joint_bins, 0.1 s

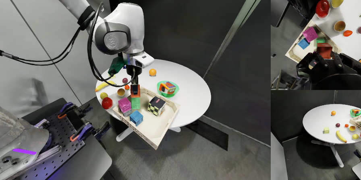R joints -16 11 -6 -134 2 147 26, 484 -194 146, 2 -1 -100, 76 66 1, 48. Camera 204 -440 468, 57 50 -65, 64 -76 -2

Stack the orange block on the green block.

128 132 128 128 129 133 127 25
